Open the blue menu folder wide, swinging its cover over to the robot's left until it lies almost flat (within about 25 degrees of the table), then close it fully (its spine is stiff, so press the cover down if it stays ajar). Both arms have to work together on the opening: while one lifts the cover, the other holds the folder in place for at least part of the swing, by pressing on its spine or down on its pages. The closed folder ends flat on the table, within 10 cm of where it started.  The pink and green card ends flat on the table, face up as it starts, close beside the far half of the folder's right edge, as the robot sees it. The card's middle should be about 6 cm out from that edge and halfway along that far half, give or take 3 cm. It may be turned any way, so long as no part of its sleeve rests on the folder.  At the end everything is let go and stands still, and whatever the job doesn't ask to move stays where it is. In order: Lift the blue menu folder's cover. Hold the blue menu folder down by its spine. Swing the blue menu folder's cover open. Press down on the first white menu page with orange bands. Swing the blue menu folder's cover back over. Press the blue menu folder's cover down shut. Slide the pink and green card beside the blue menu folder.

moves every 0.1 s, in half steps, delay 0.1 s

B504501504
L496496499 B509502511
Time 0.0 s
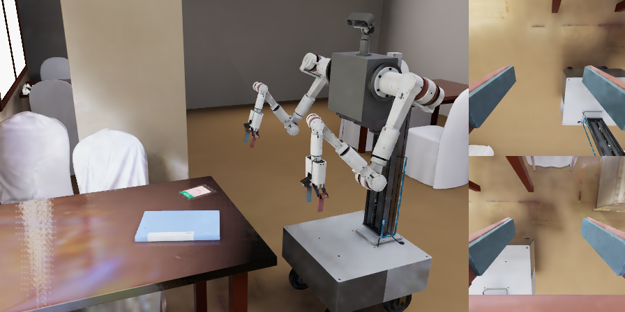C520 R521687803475596491465500594078e587673845 L576683607503600499468502595079e636661622 E500543

L498496499 B514503516
B517505519
B518505520
B518506521
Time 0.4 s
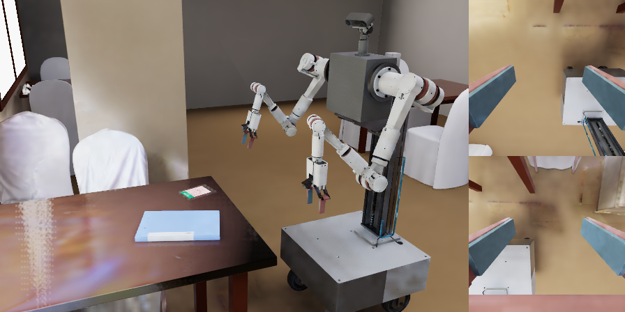C520 R517687798475596490462500593078e583673842 L577683603503600499465502594079e636661620 E500543

B518506521
B518506521
B518505521
B518505521
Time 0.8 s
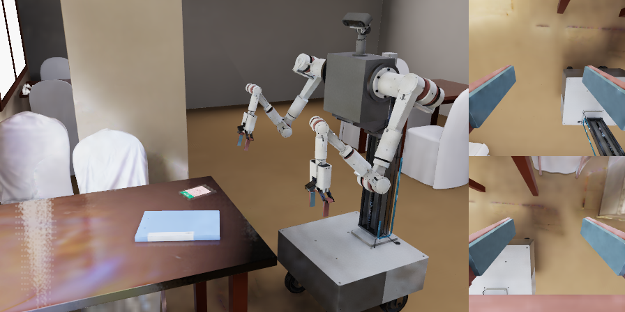C520 R511687789476596489459500591078e575673836 L579683597503600499462502592079e637661616 E500543

B518505521
B518505521
B518506521
B518506521
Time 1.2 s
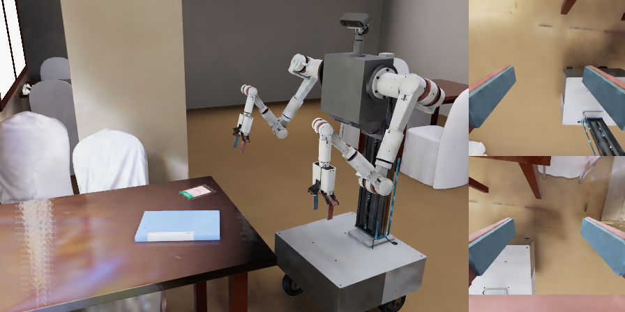C520 R506687780476596488455500589078e568673829 L581683591503600499458502591079e638661612 E500543

B518506521
B518505521
B518505521
B518505521
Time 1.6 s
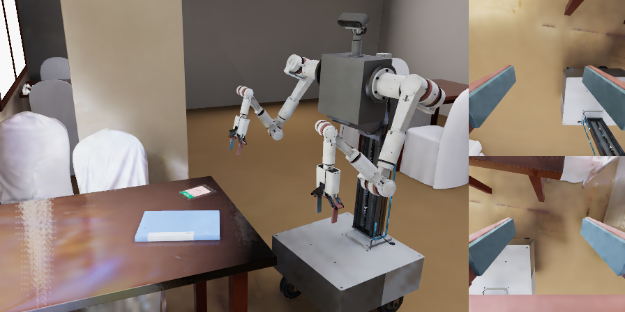C520 R501687771477596488452500588078e561673823 L583683585503600499455502589079e640661609 E500543

B518505521
B518506521
B518506521
B518506521
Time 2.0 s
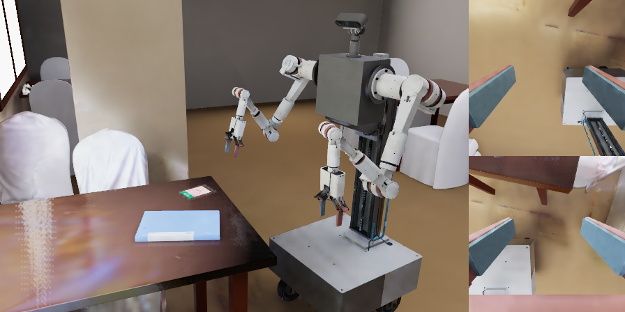C520 R496687762477596487448500586078e554673816 L585683580503600500451502587079e641661605 E500543

B518505521
B518505521
B518505521
B518505521
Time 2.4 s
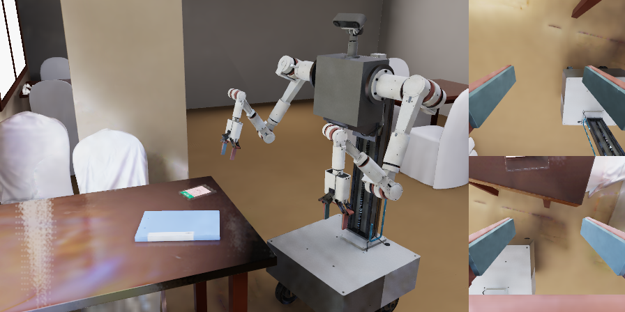C520 R492687753478596486445500584078e548673809 L588683574503600500448502585079e643661602 E500543

B518505521
B518505521
B514504516
B509503510
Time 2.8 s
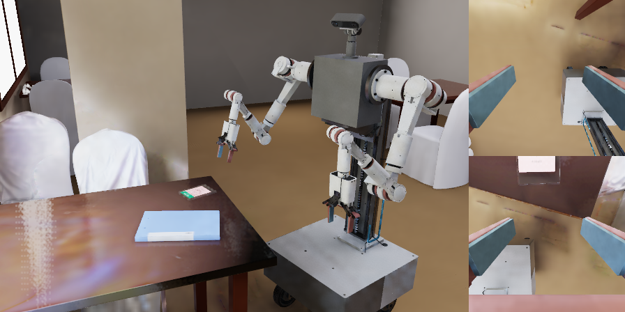C520 R488687744478596485442500581078e542673802 L591683568503600500444502583079e645661599 E500543

B505502505
hold
hold
hold
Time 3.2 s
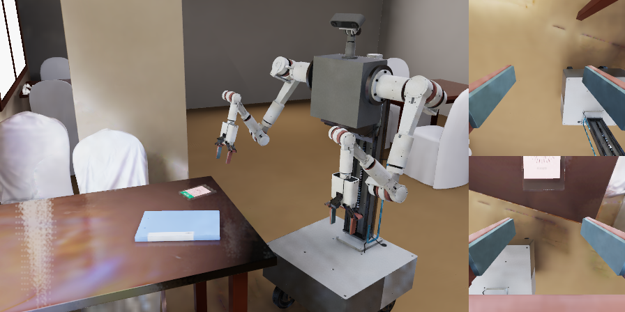C520 R487687741479596485441500581078e540673799 L592683567503600500443502582079e646661597 E500543

hold
L496502499e500500500
L480506500500506503500e498498499
L460510500501512508500e496498499
L442514505502514511500e494496498
L425518507501518513500e492494497
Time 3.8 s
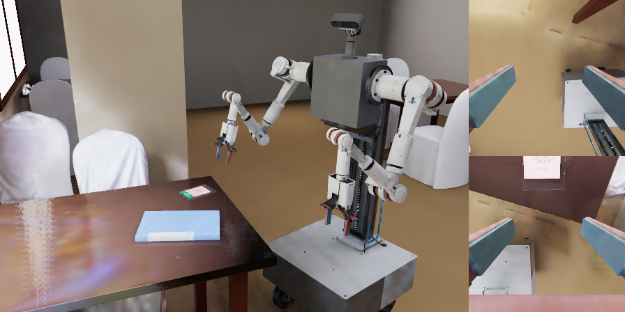C520 R487687741479596485441500581078e540673799 L586685567499600500448499585079e645660597 E500543

L411522509500522517500e490494497
L399524515503526520500e488494499
L392526522503528520500e485492497
L383526528502528524500e486492495
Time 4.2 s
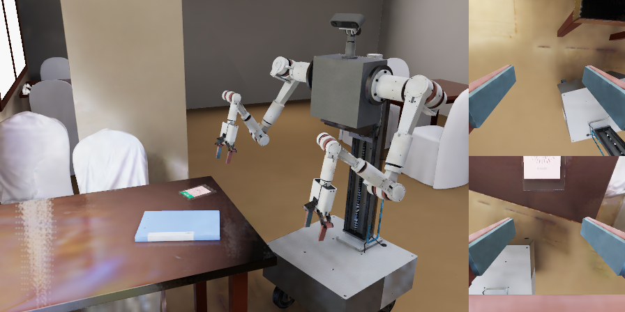C520 R487687740479596485441500581078e540673799 L565690569485599503465492593079e643659596 E500543

L380528536501528526500e488492496
L377526539501526526500e485490497
L378524542503526527500e482488497
L381520544501526528500e482488497
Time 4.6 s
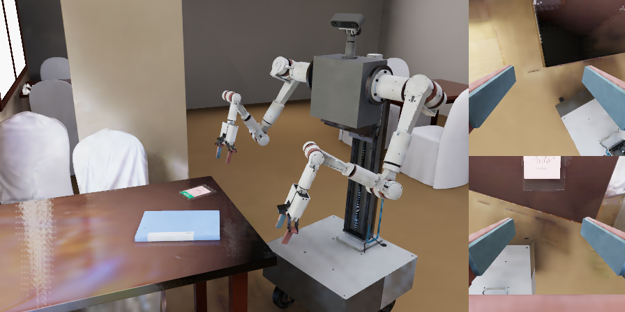C520 R487687740479596485441500581078e540673799 L537695577466594510488486598079e639657595 E500543

L385518545501522528500e484488495
L392518542501520528500e484488495
L398514537499518529500e482488497
L405512532497514528500e482488497
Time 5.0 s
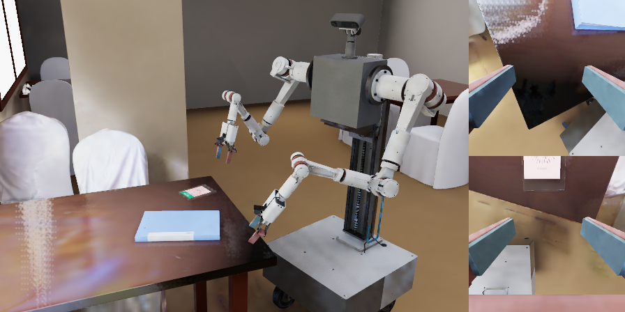C520 R487687740479596485441500581078e540673799 L511699587447583518509485598079e636654595 E500543

L413508528498512526500e482488497
L420506521497508525500e484488498
L429504512495506524500e487490498
L441506509496504522500e488490496
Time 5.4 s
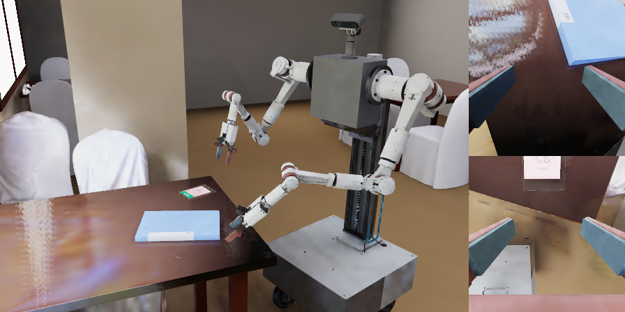C520 R487687740479596485441500581078e540673799 L492701592433571521519490598079e632652594 E500543

L449504502496502519500e490490497
L460506498494502515500e488492499
L466502495495500514500e491492498
L474500495496500512500e494494498
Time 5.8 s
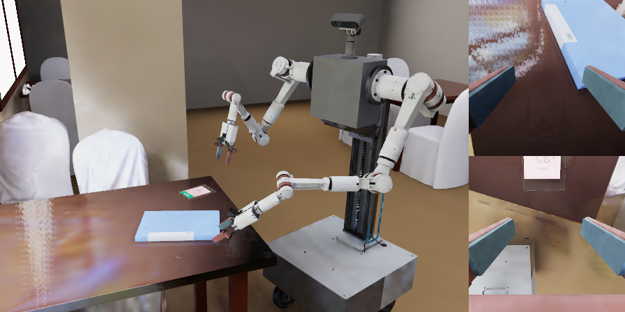C520 R487687740479596485441500581078e540673799 L481701592423561519522497598079e630650594 E500543

L482502497497500508500e496496499
L490500497e497498500
Le499500502
hold
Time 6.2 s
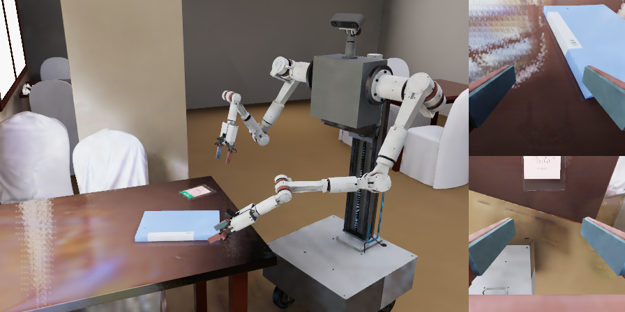C520 R487687740479596485441500581078e540673799 L478701592420558518522499598079e629649593 E500543

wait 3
R495500494498502499500e498500493
R483506480496510495500e496500475
R468514459494520491500e492498450
R457520436493526490500e489496427
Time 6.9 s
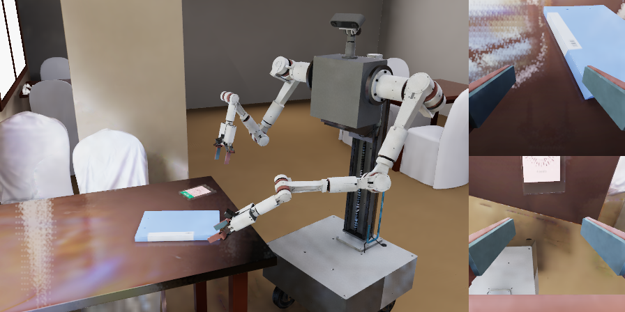C520 R484689738480597484445502584078e539673795 L478701592420558518522499598079e629649594 E500543

R453524418493530485500e485490409
R455526402493532482500e484482394
R461530387494532481500e486474383
R476530378497530480500e489464380
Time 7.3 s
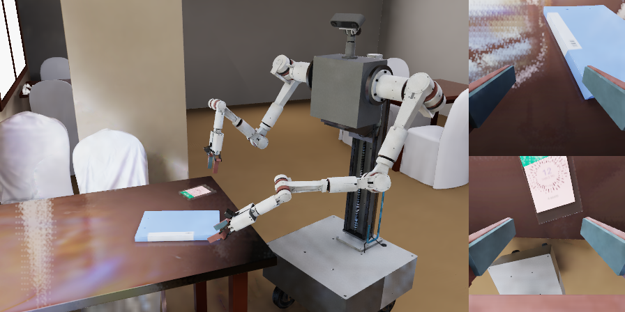C520 R474695720487598484468511594078e536670775 L478701592420558518522499598079e629649594 E500543

R490526368501526481500e490456378
R501520370506520485500e494448384
R515514375508516489500e499444390
R526508383509510492500e504446404
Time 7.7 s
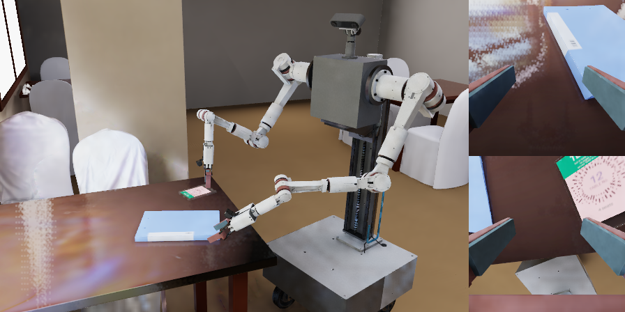C520 R471701694496599489490511599078e535661751 L478701592420558518522499598079e629649594 E500543

R531502396508506493500e506446418
R529498417508504496500e507454433
R525496439507502498500e506464452
R518498466e503478472
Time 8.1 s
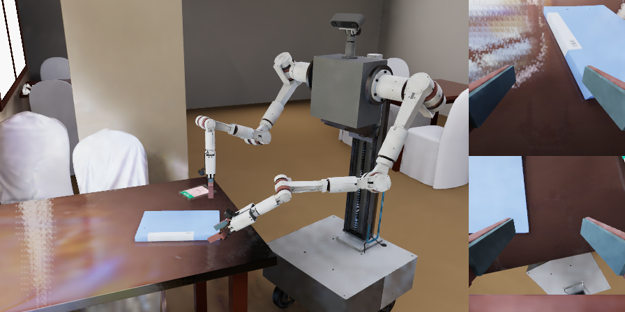C520 R477702674500600495496505600078e536652735 L478701592420558518522499598079e629649594 E500543

R507498488e502492491
hold
hold
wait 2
R494506501502500501460 L496508502
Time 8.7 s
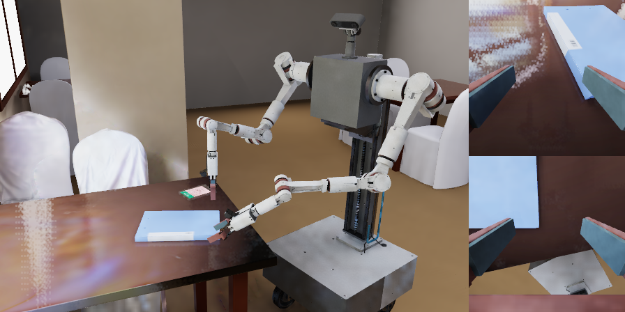C520 R478701671500600496495504600078e536649732 L478701592420558518522499598079e629649594 E500543

R490512500502500501460 L492514504
R493508500500500500460 L494508505
R496508499500500500460 L495508504
R494510501500500500466e482502514 L496512502
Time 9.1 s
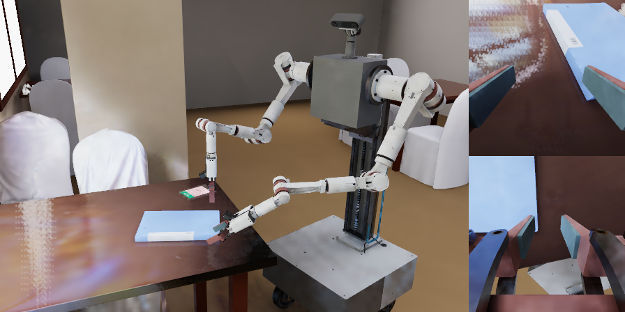C520 R477704671500600496495504600027e536649732 L477704592420558518522500598079e627649595 E500543

R496510502501500498479e478504516 L496512502
R495508504 L498512503500502500500
R497508500 L498510503
R498504499 L497504500
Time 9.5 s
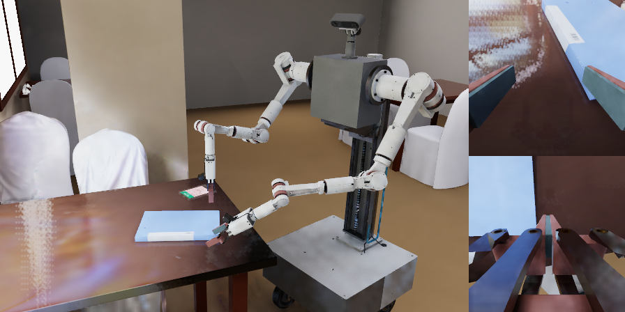C520 R476706671500600497496503600000e533650734 L476706593421558519523500597079e626648595 E500543

R500504500 L497504500
R500506500 L500506500
R500506500e488504513 L500508500
R500504500e485504514 L500508500
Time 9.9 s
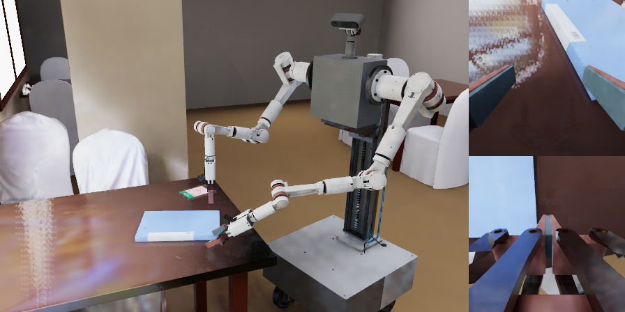C520 R476707670500600496496504600000e533650734 L476708593420558519523500597079e626648596 E500543

R495504504 L500506500
R497504500 L500504500
R499504502 L500504500
L499504502
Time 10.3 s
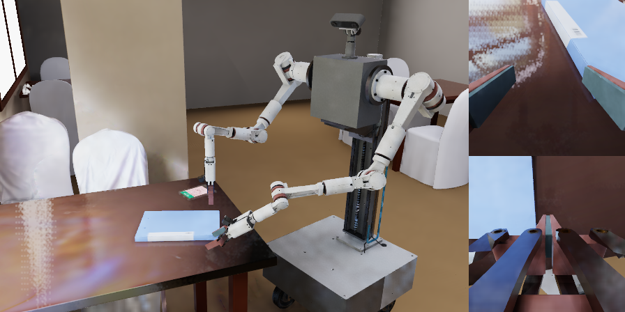C520 R476708671500600497496503600000e531650736 L476709593421558519523500597079e625648596 E500543

R500502500 L499504502
R498502499 L500504500
R500504500e490502510 L500504500
Re489504512 L500504500
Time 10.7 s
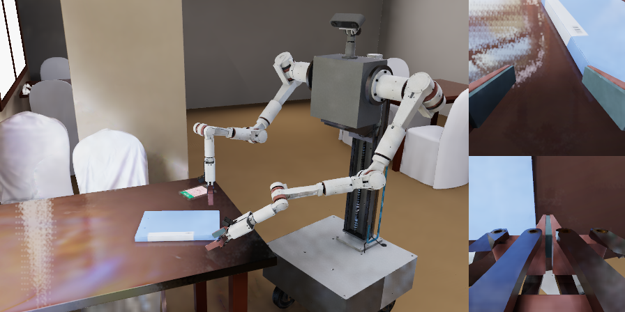C520 R476708671501600497496503600000e531650736 L476710593421558519523500597079e625648596 E500543

R498504503 L499504502
L500504500
R500504500 L498504499
R498504499 L498504499
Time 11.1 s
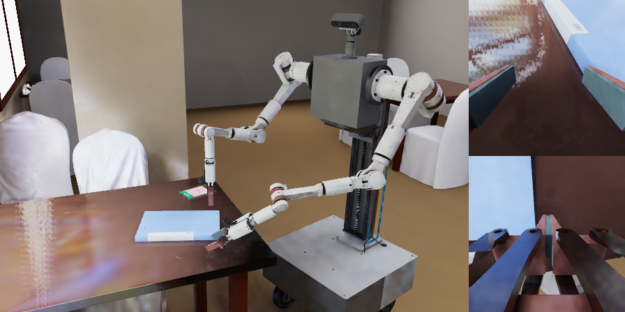C520 R476709671500600497496503600000e530651737 L476711593421558519523500597079e625648597 E500543

hold
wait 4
R499502502
R500506500
R500508500
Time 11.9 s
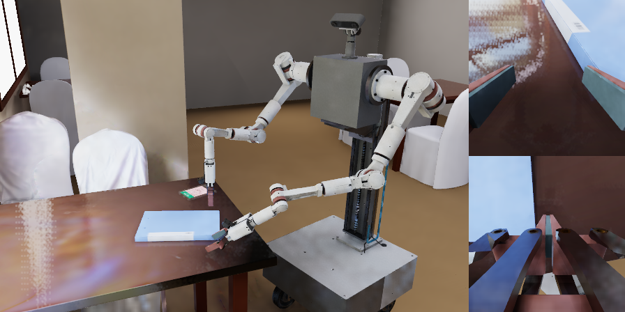C520 R476710671500600497496503600000e530651738 L476712593421558519523500597079e624648597 E500543

R502508501
R502506501
R500506500
R498506499
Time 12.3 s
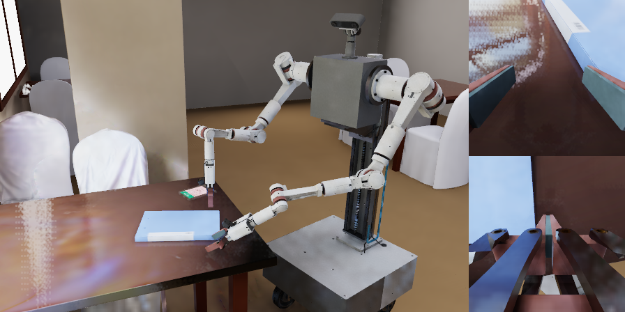C520 R475711670500600497496503600000e530651738 L476712593421558519523500597079e624648597 E500543

R500506500
R500504500
R500504500e494502508
R501504496e491500506
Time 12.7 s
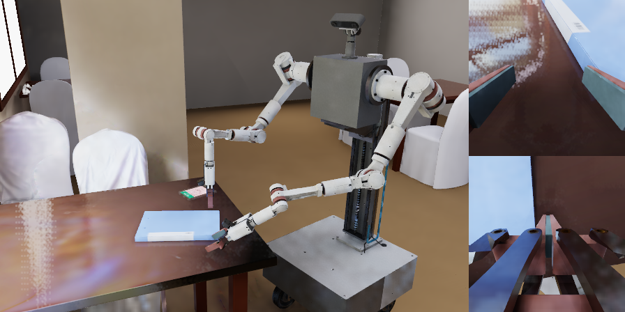C520 R475712670500600497496503600000e530651738 L476712593421558519523500597079e624648597 E500543

R499504492
R500502493
R502502494
R500504493
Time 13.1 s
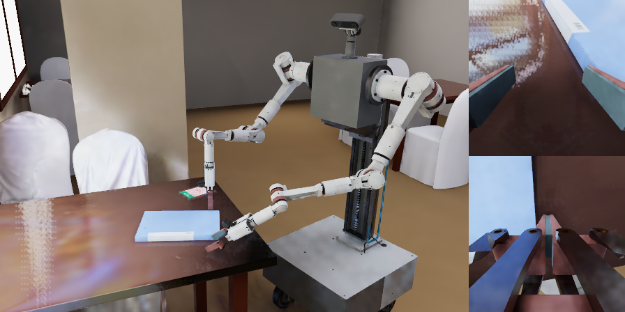C520 R475713670500600497496503600000e528651738 L476712593421558519523500597079e624648597 E500543

R500504490
R500502490
R502500494
R501500496
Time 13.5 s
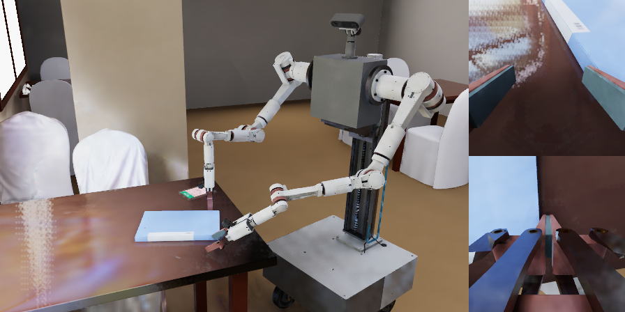C520 R475714668500600497497503600000e528650737 L476712593421558519523500597079e624648597 E500543

R499500494
R500500493
R502500494
R501500496e491498506
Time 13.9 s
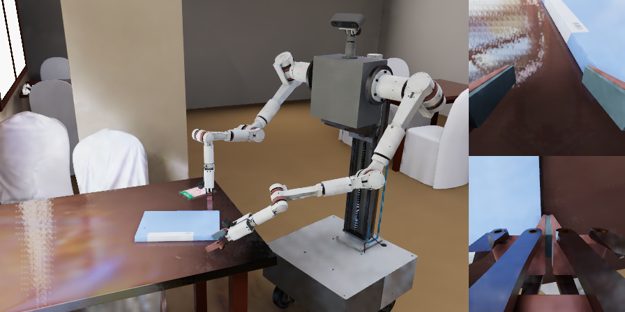C520 R475714667500600497496503600000e528649737 L476712593421558519523500597079e624648597 E500543

R501500496e488498506
R497500498
R499500494
R501500496
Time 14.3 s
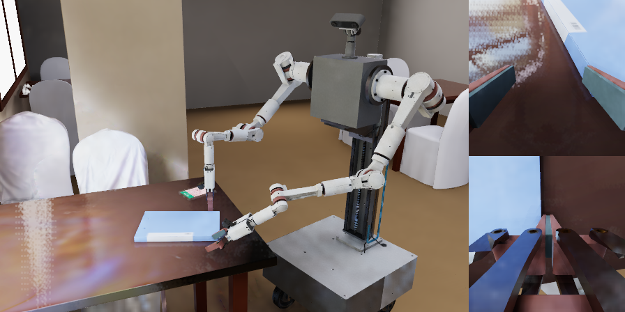C520 R475714666500600497497503600000e526648737 L476712593421558519523500597079e624648597 E500543

R501500496
R499500494
R500498493
R502500494
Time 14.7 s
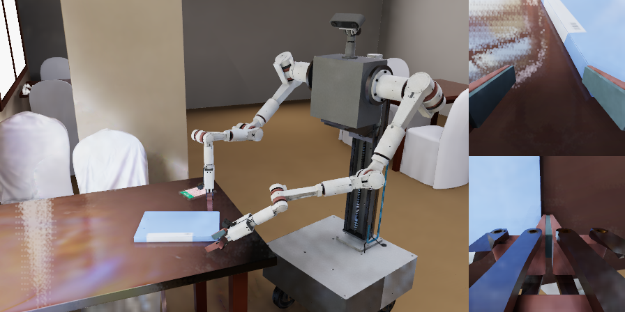C520 R475714666500600498497502600000e526648736 L476711593420557518523500597079e624648597 E500543

R501500496
hold
hold
hold
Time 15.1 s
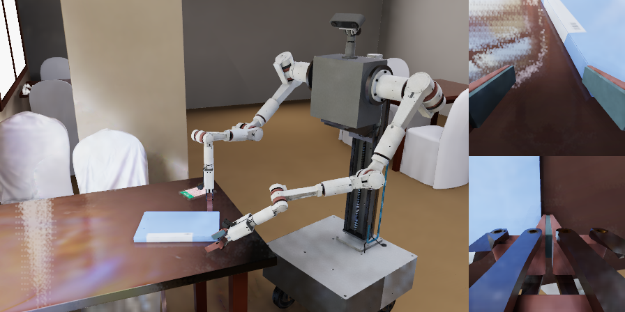C520 R475714665500600498497502600000e526647736 L475711592420557518523500597079e624647597 E500543

R500500500
hold
R500500500
R502498501
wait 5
R500486500488500499500
R500472503476500499500
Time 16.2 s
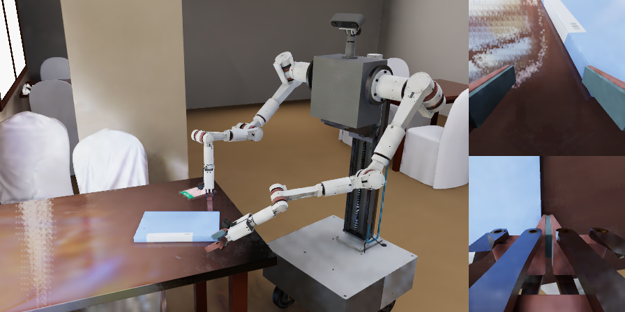C520 R475713665501600496496504600000e527649737 L476711592420557518523500597079e624647597 E500543

R499468504470502500500
R499466502466502500500
R498466499464500501500
R500466497466500500500
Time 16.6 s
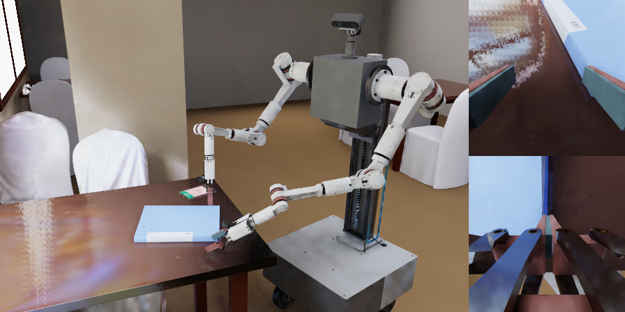C520 R475706665501596472496528596000e531657746 L476711592420558518523500597079e624647597 E500543

R501462496464502498500
R500460490464502498500
R501460486466500500500
R500456480466500500500
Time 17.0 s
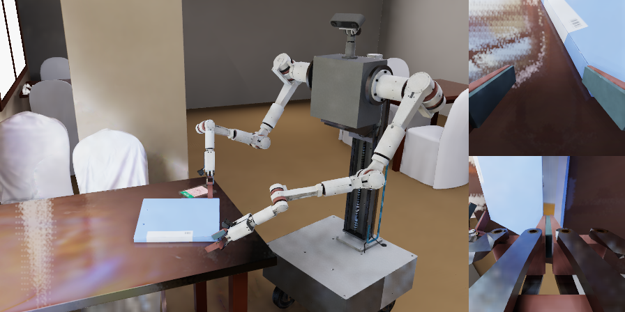C520 R476697662501585447496553585000e537664753 L476711592420557518523500597079e624647597 E500543

R500454473471502499500
R502452467476502499500
R501448461487500501500
R502448457
